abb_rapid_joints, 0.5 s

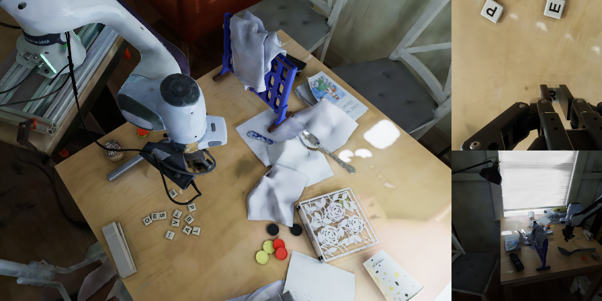R joints -50 36 25 -114 -27 144 -75, 541 -243 39, -2 1 -100, -93 36 2, 18. Camera 727 -548 820, -13 43 -89, 96 29 0
MoveAbsJ [-49.8,36.2,25.4,-114.3,-26.6,143.8,-74.7], vmax, fine, tool0;
g_MoveTo 17.6;

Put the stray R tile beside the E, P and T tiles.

MoveAbsJ [-51.5,38.0,21.0,-113.1,-24.8,147.1,-67.9], vmax, fine, tool0;
g_MoveTo 0.5;
